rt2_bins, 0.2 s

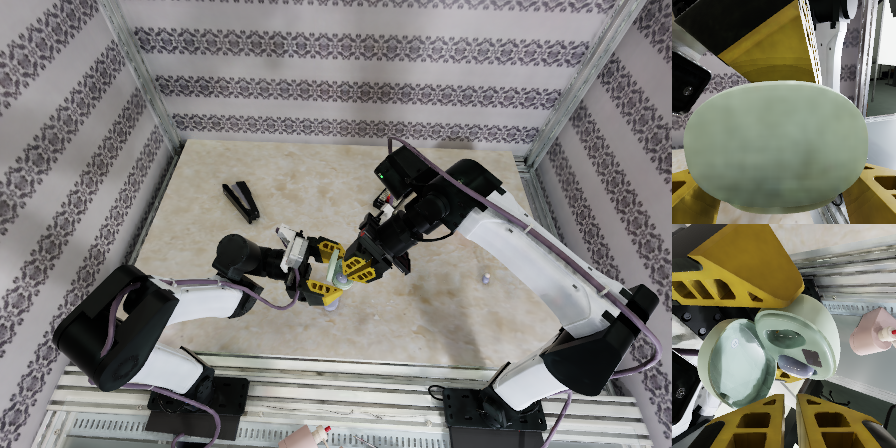R 156 3 299, -29 66 -69, -43 -73 -52, 5. L 170 20 259, -19 -97 12, -98 19 -2, 58. Camera -122 17 837, 57 2 -82, 5 -100 1

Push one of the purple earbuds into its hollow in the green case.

0 128 128 128 128 128 128 244 128 128 128 128 128 128 116
